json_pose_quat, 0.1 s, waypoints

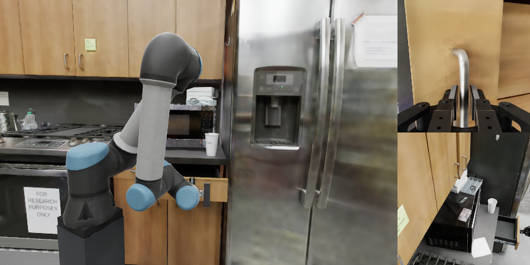R 387 -169 -96, 85 40 -35, -31 -15 -94, 14. Camera -367 -577 300, 88 45 -13, 46 -89 3
{"arm": {"position": [0.387, -0.169, -0.096], "rotation": [0.482, -0.692, 0.440, -0.308], "gripper": 0.014}}

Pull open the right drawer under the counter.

{"arm": {"position": [0.384, -0.171, -0.094], "rotation": [0.481, -0.693, 0.440, -0.308], "gripper": 0.028}}
